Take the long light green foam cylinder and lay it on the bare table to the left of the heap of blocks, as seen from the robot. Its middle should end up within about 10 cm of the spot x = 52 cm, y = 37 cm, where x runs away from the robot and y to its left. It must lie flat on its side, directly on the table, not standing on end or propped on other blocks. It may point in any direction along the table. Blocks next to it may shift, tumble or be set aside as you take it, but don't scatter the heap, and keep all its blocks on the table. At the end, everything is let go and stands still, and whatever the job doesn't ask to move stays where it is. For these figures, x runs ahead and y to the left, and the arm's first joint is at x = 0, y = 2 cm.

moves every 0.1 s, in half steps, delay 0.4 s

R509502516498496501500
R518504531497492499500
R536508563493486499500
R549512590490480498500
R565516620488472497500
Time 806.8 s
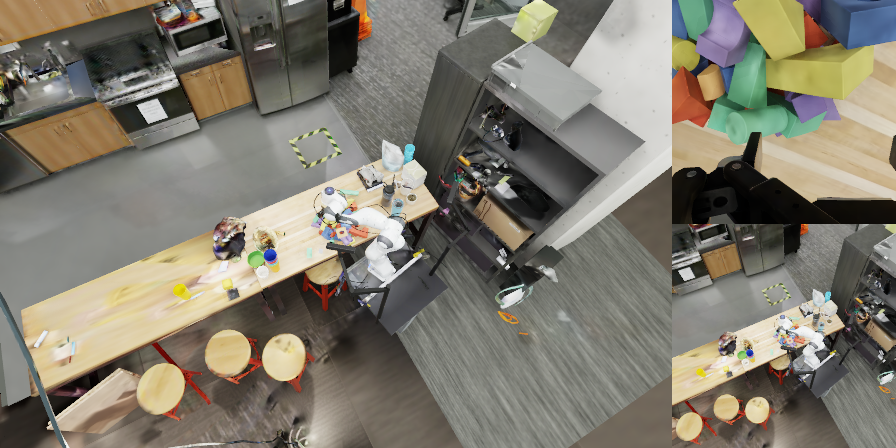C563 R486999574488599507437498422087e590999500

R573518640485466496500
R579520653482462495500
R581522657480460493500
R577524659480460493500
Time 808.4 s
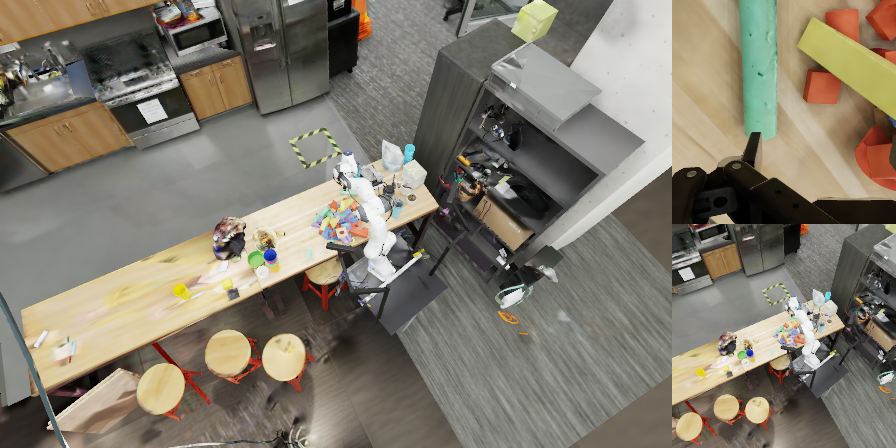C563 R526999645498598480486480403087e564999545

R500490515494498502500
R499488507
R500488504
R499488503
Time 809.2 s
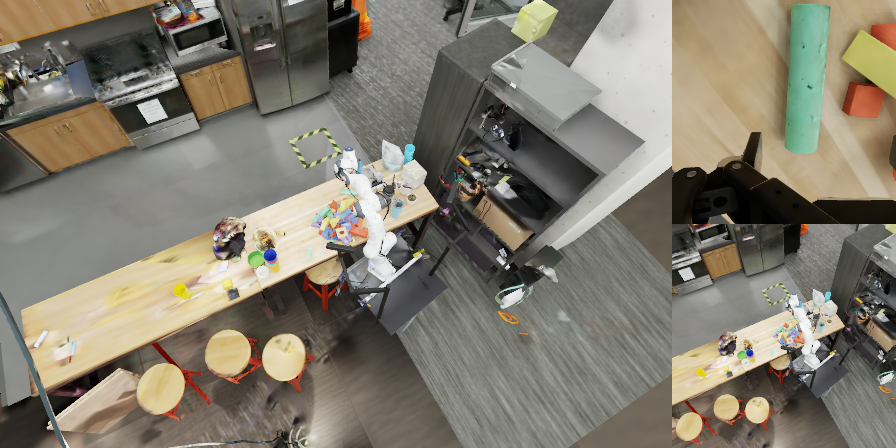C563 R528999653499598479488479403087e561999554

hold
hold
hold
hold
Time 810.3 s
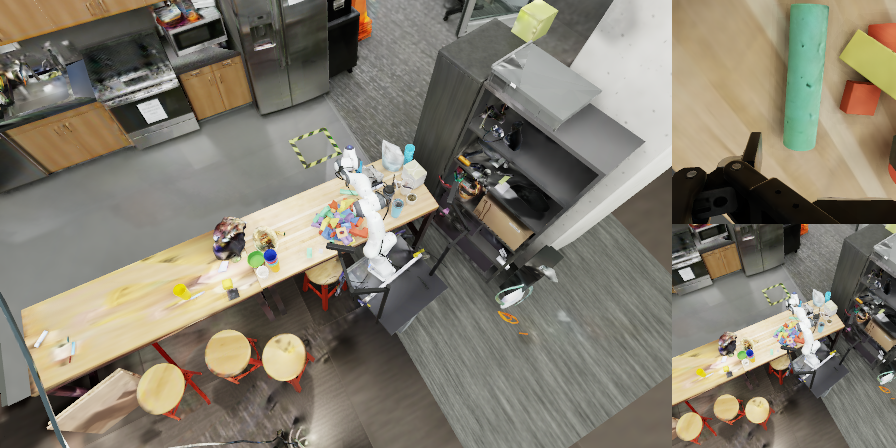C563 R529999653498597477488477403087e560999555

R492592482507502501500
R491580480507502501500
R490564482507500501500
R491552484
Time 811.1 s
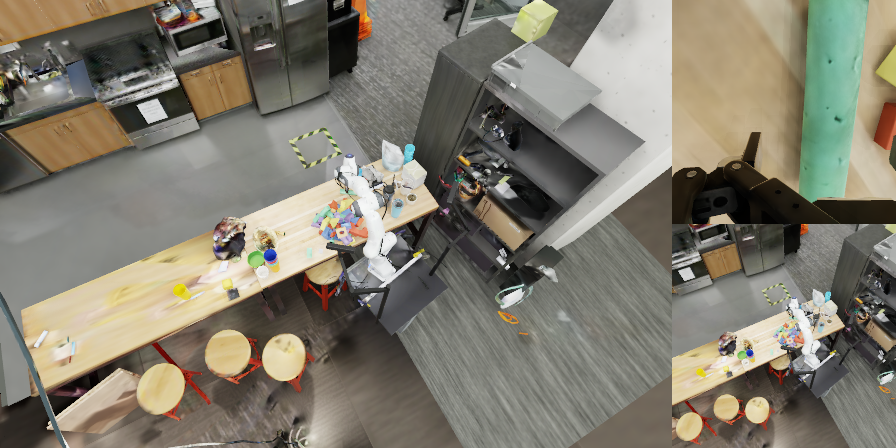C563 R529999651498597477486477404087e558999557

R493510494505500502460
R494508496505500502460
R494508496505500502460
R494508496505500502460
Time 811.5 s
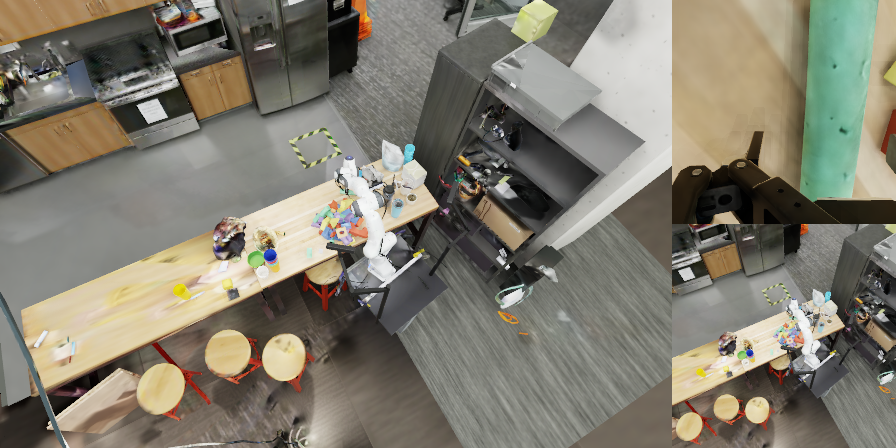C563 R529999650498597477486477404079e558999558

R496506495504498500460
R496508502506500499464
R497510503504500500468
R497510503504500500468
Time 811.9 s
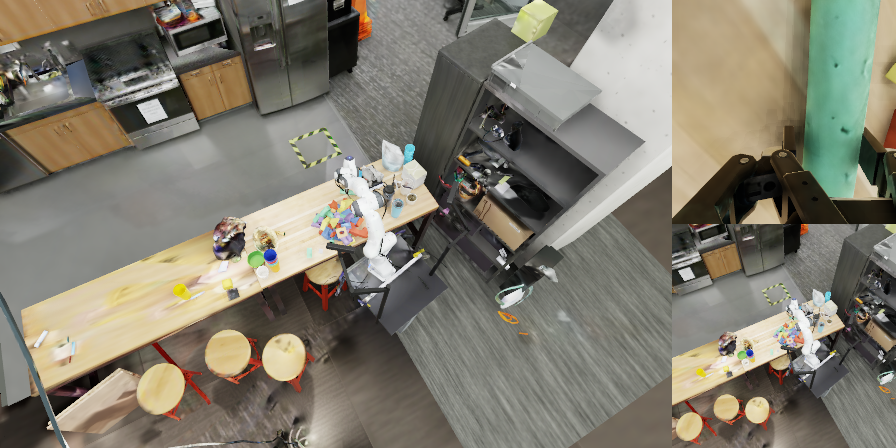C563 R528999649497597477486477404036e558999558

R497508503504500500468
R497508503
R497508503
R497508503
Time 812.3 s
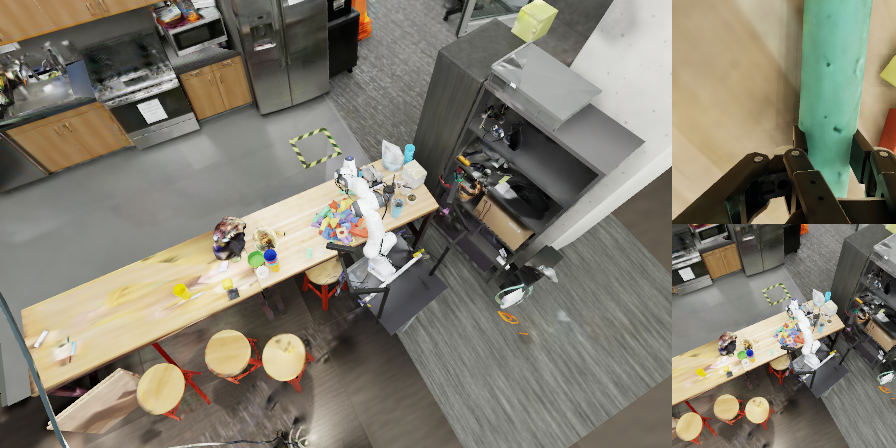C563 R528999649497597477486477404032e558999557

R497508503
R497508503
R497508503
R497508503
R497508503
R497508503
R497508503
R497508503
R497508503
R498486505502500499490
R498464505500500500490
R487426506
R475392502
R450358485497498499490
R427340468497496497490
R404344448498492494490
R392356436499488492490
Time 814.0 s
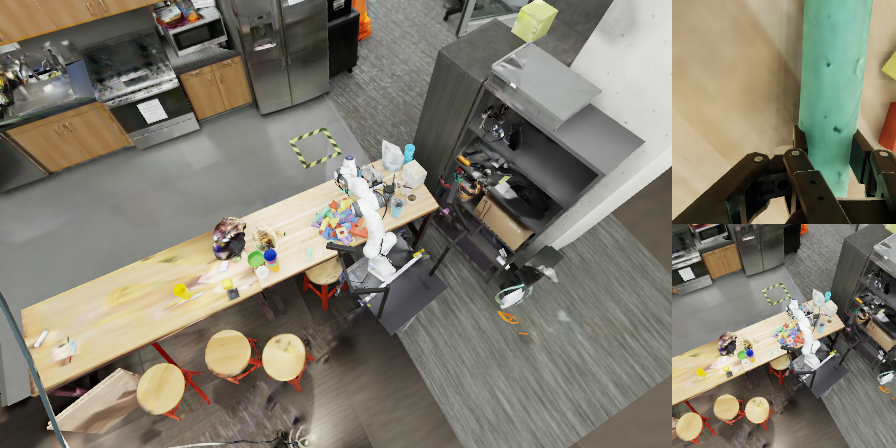C563 R527999651496598479486479403032e558999556

R383378424501484491490
R380396419501480491490
R379416415502478490490
R376428414502476490490
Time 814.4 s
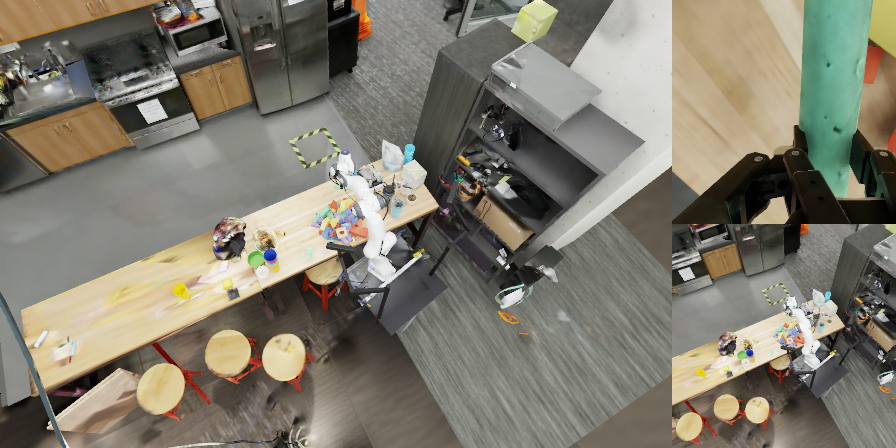C563 R515999647494598479491478403032e559999552

R374444410502476490490
R372454409502476490490
R372468409504478489490
R371478412504478489490
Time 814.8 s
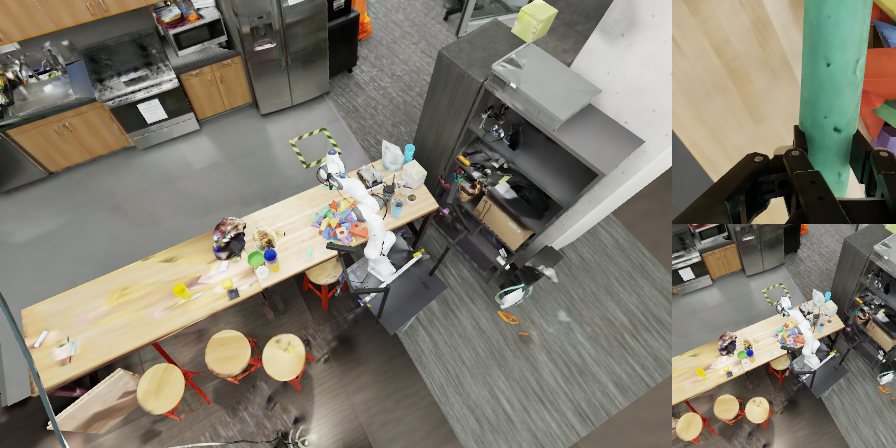C563 R490999634496598480506480402032e556999546

R371492412503478488490
R369502413503476488490
R370512410506476489490
R372518409506476489490
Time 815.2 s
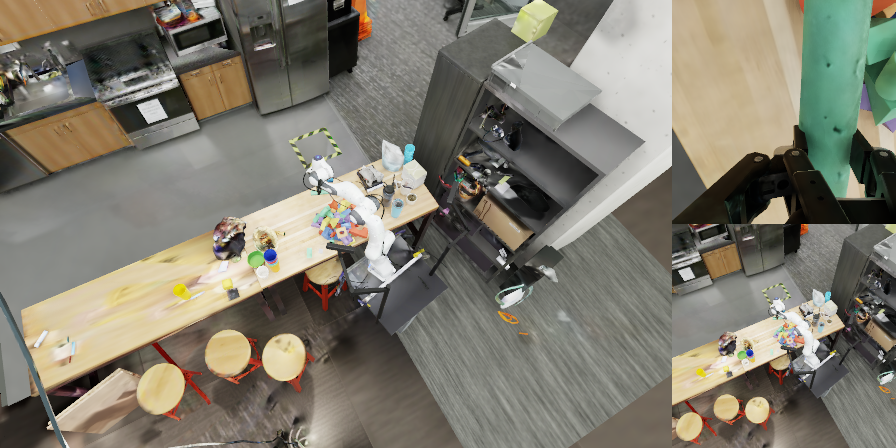C563 R468999618498598482520482404032e550999543

R378524402507478491490
R382528398507478491490
R400536388508480492490
R414544380508480492490
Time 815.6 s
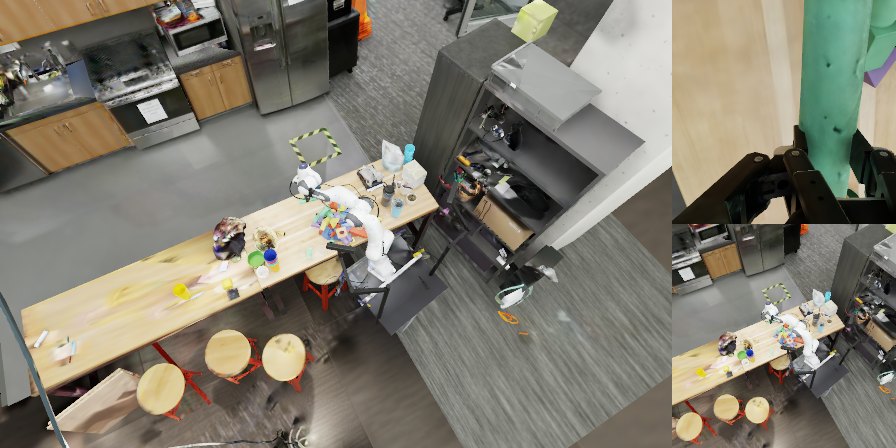C563 R447999602501599483534484407032e542999541

R443550378508486494490
R466552380509490496490
R497552392509496496490
R524548403507500497490
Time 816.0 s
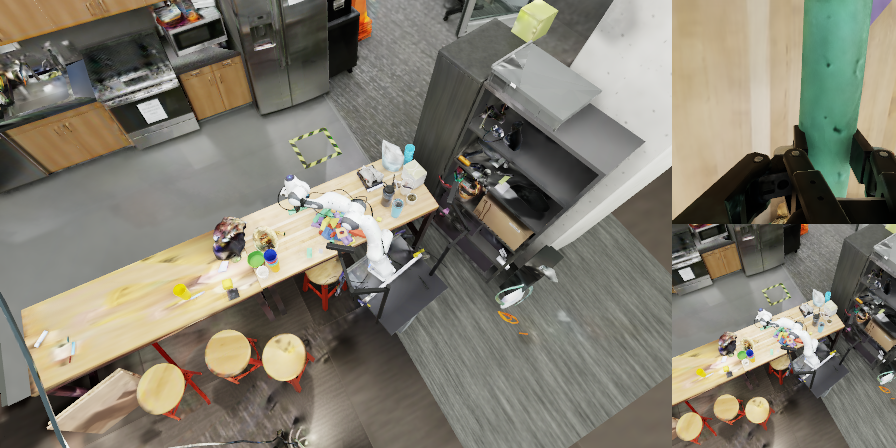C563 R432999585504599484545484412032e535999539

R542536421507502497490
R550524435507504497490
R549512453507504497490
R544506466507506497490
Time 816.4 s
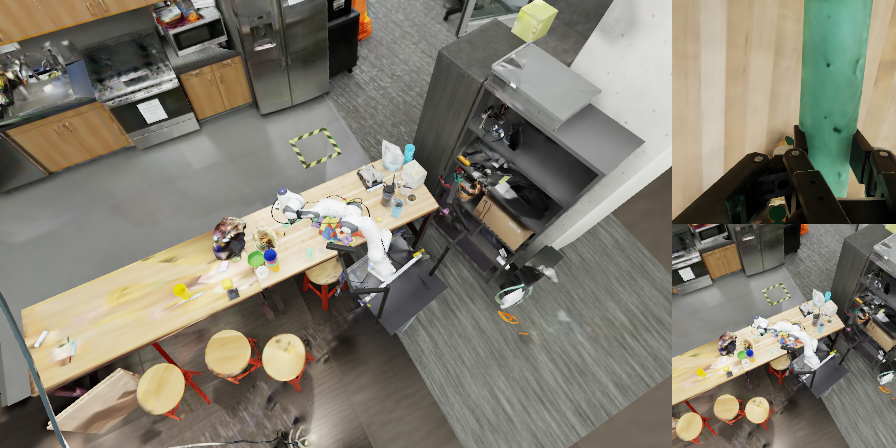C563 R423999565506599485552484416032e532999535

R535498481507506497490
R527494493507506497490
R522492499506506499490
R516492502506504499490
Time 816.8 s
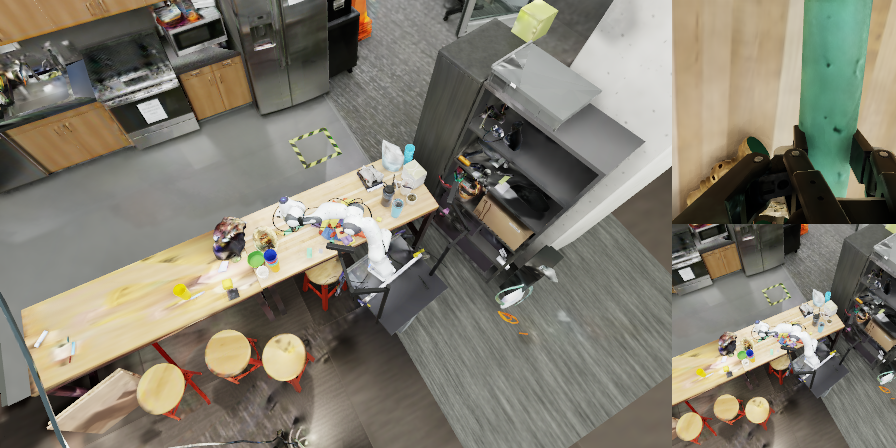C563 R426999554507599485553484417032e535999531

R514492503506504498490
R514492503506504498490
R512492503506504498490
R510494502506502498490
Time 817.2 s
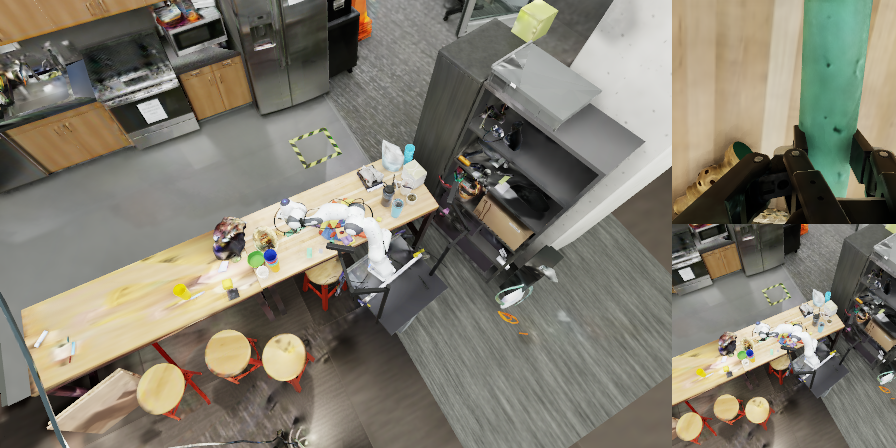C563 R428999552506599485552484416032e537999529

R507496501
hold
hold
hold
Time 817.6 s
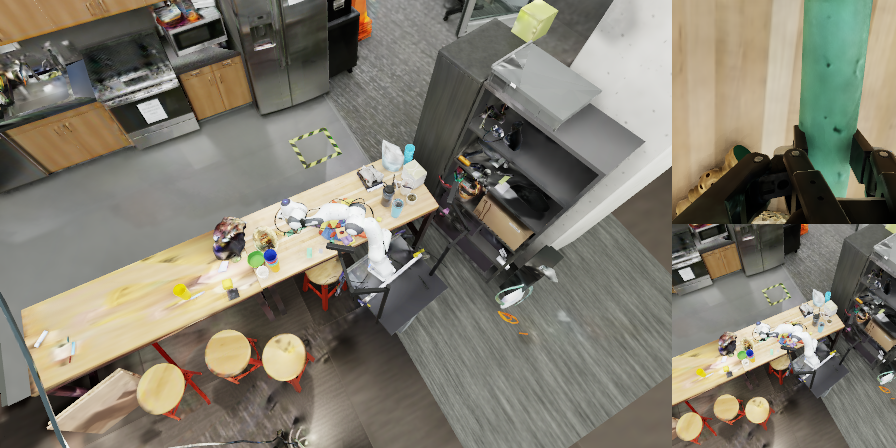C563 R429999552507599487551485415032e538999529

hold
hold
hold
R498516501
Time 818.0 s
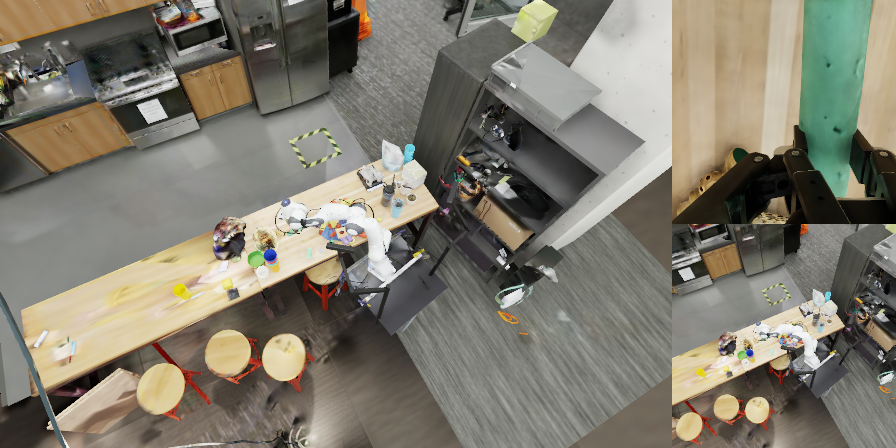C563 R430999552507599488551486415032e538999528

R498532501
R496556502
R494576502
R493584503
R493584503
R493574503
R492564501
R490550502
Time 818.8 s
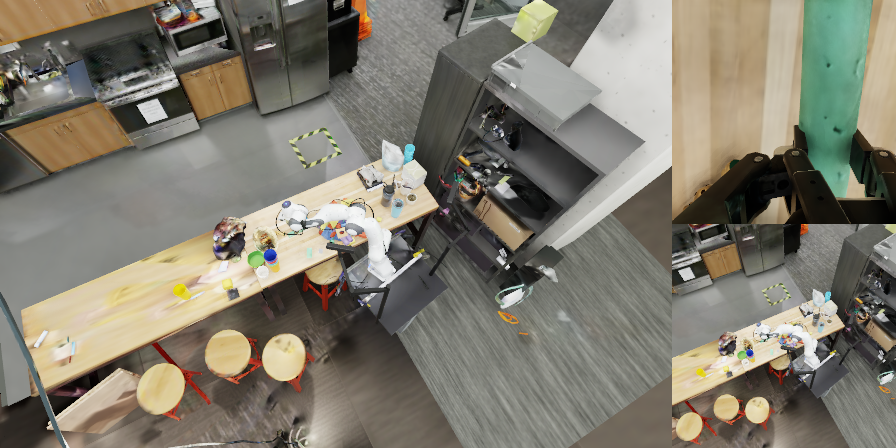C563 R431999552508599488551486415032e537999529

R490542502
R490532502
R492528501
R492520501
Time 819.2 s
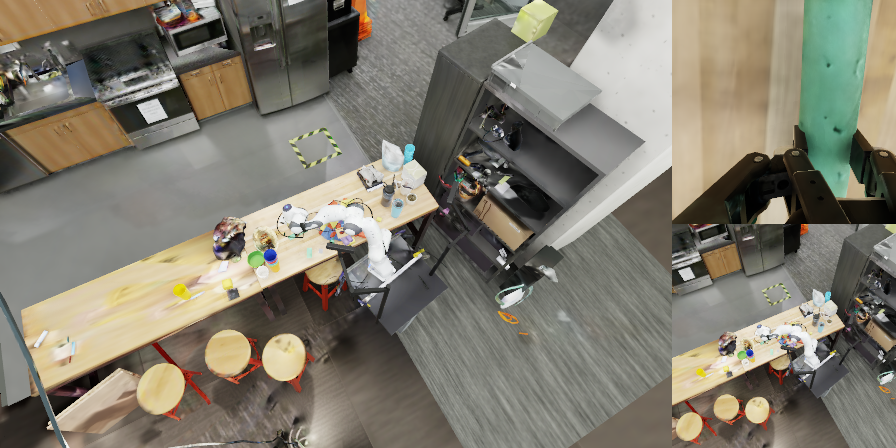C563 R431999552508599488550486415032e535999530

R492514501
R492508501
R490508502
R493506503
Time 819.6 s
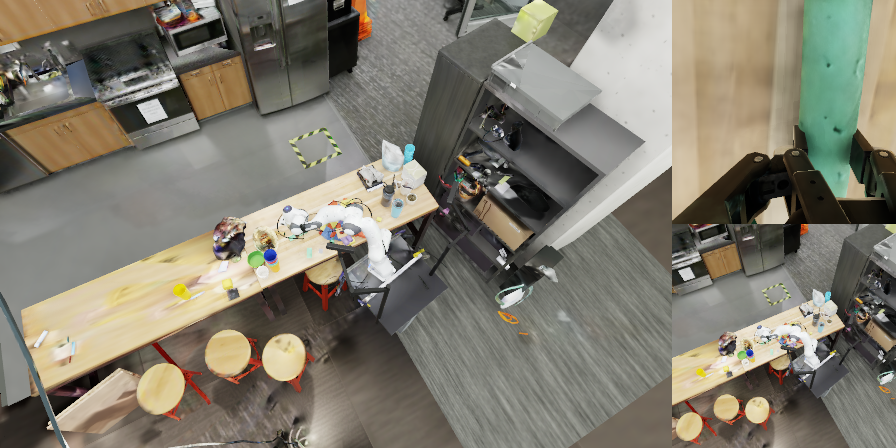C563 R431999552508599488550486415032e534999531

R494506502
R494506502
R494506502
R494504502498500501538
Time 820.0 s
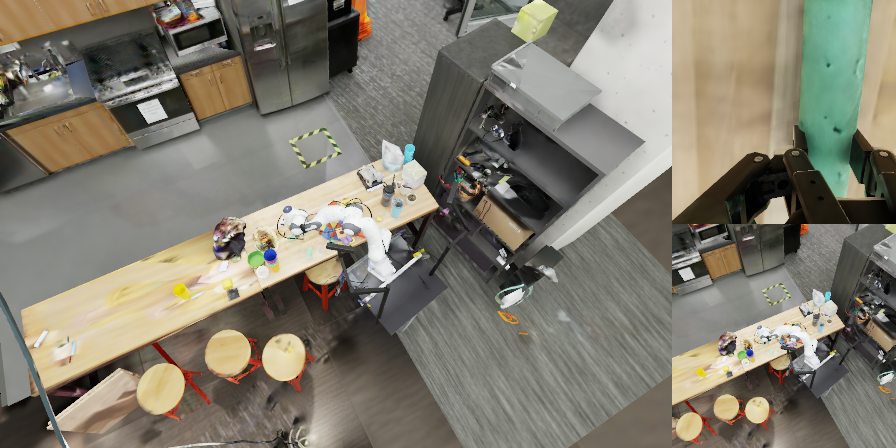C563 R431999552508599488550486415032e533999531

R494502502498500501538
R494502502498500501538
R496496502498500501529
R499480503498500501520
R499464503500500500511
R500442504
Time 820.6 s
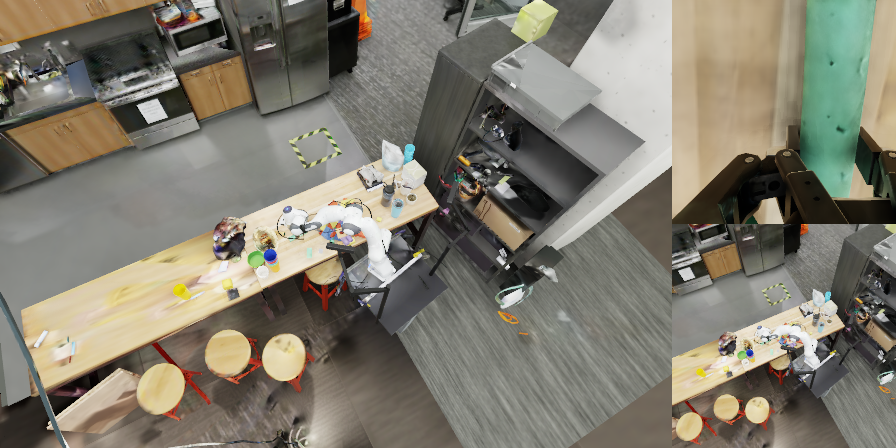C563 R430999552507599488551486415045e533999531

R502422506
R508396508498500496518
R513374510498500494518
R516366511498500494514
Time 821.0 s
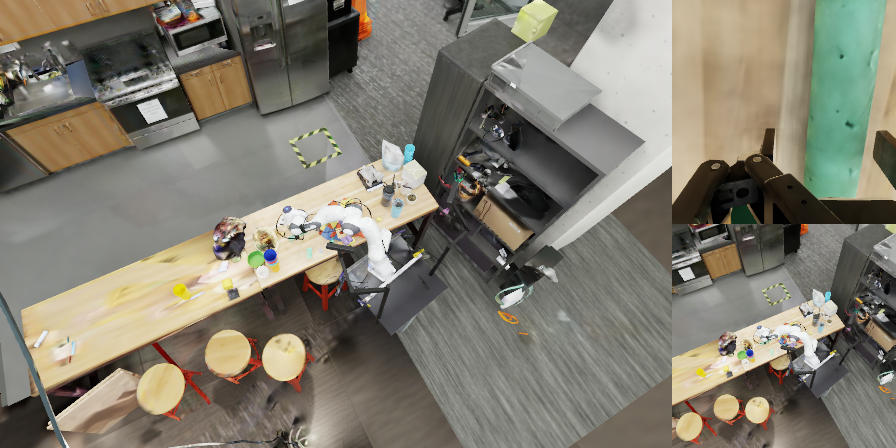C563 R428999553506599489551488415070e533999531

R517368510498500494505
R518386507
R519404505498500494500
R520428500498500494500
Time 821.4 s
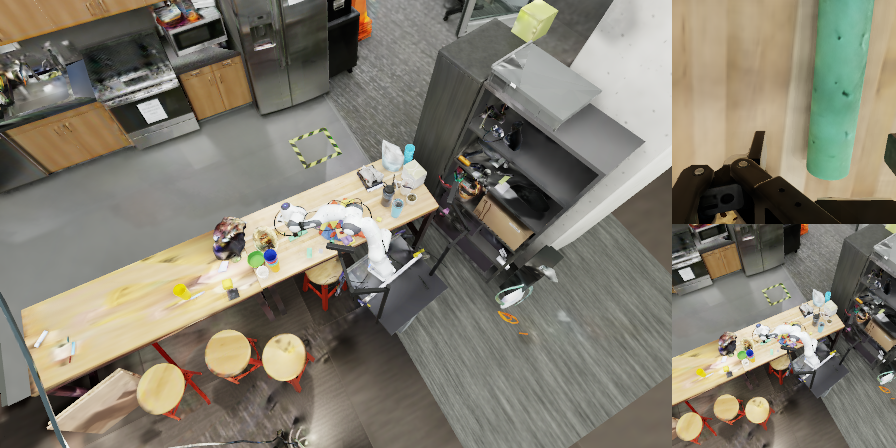C563 R426999555505599489551488415085e534999531

R522444499498500494500
R523462497497500493500
R524472496497500493500
R524478496498500494500
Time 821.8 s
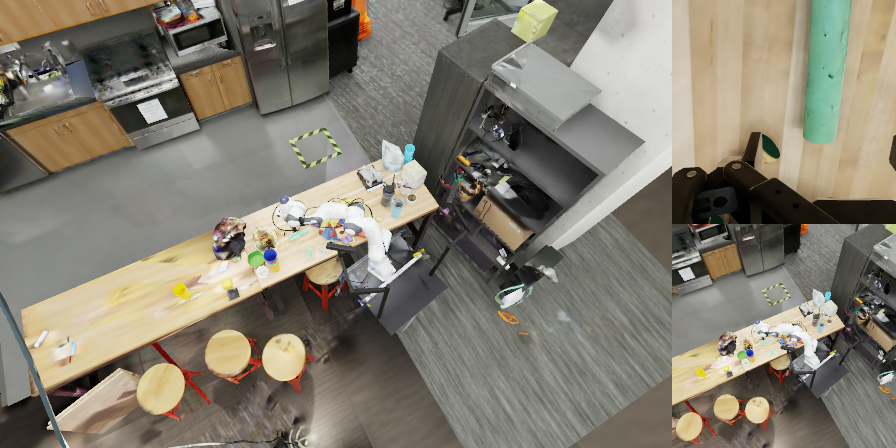C563 R425999557505599489551489415087e536999530

R522480495498500494500
R522482495498500494500
R522482495498500494500
R518482497
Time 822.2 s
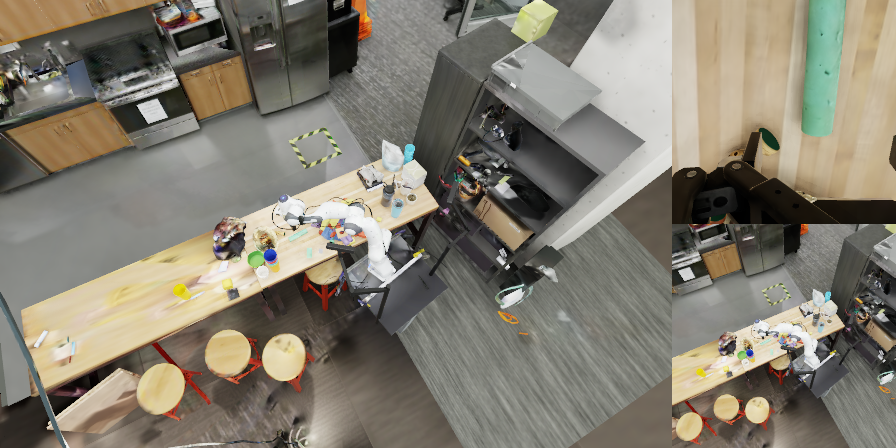C563 R425999557505599489551488415087e536999530

R514484496
R509490496
R506496498
hold
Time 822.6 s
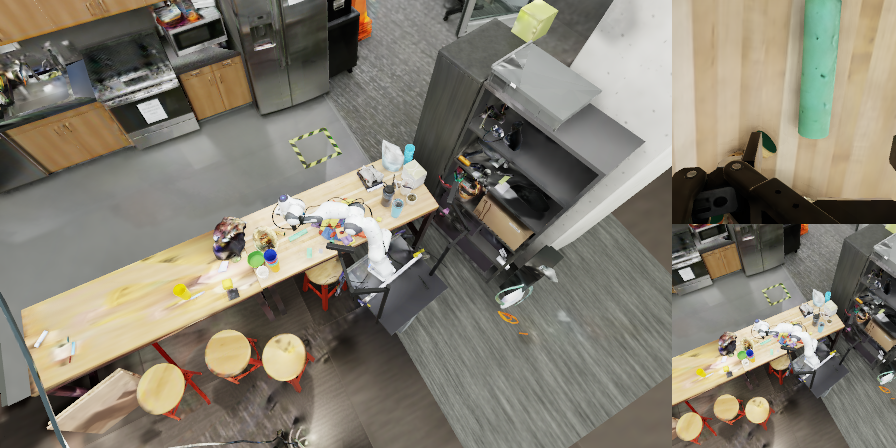C563 R426999557507599489551487415087e536999530

R502504499
R502506499
R501506497
R501504497
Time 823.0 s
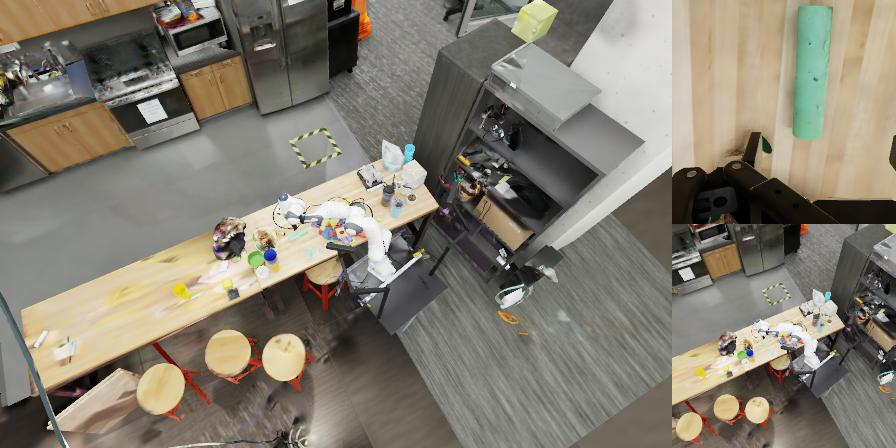C563 R428999557507599488551486415087e537999530

R499504498
hold
hold
hold
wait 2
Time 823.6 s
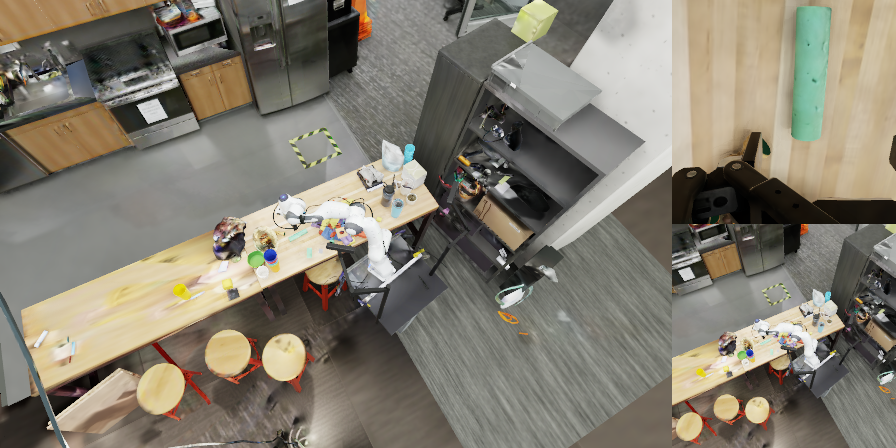C563 R428999556508599488551486415087e537999530

hold
hold
hold
hold
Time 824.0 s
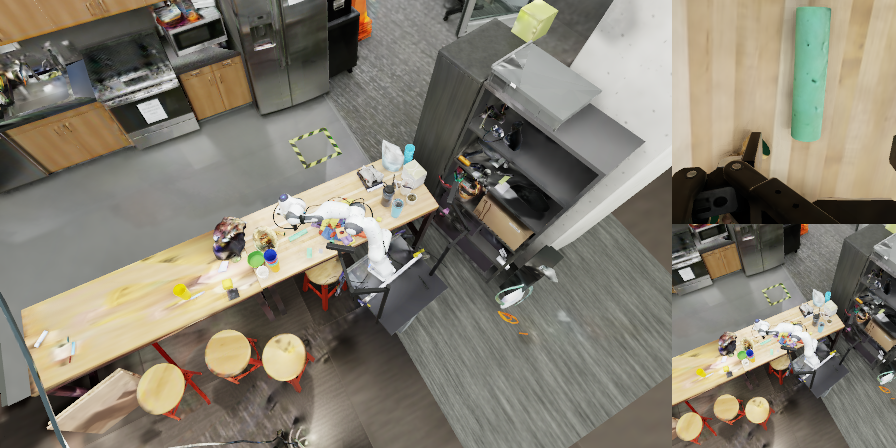C563 R428999556508599488551486415087e537999530

hold
hold
hold
hold
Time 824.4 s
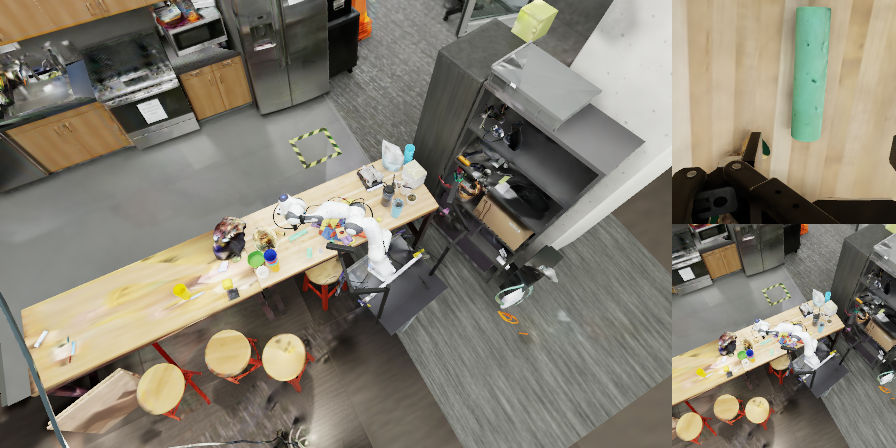C563 R428999556508599488551486415087e537999530

hold
hold
hold
hold
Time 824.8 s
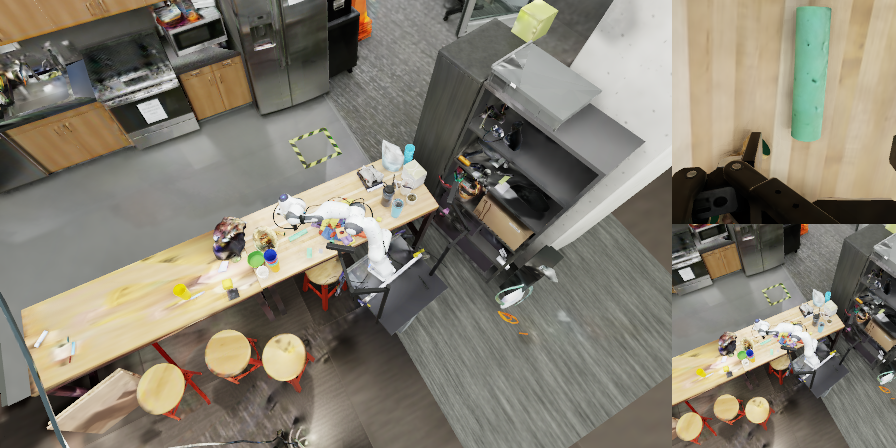C563 R428999556508599488551486415087e537999530

done
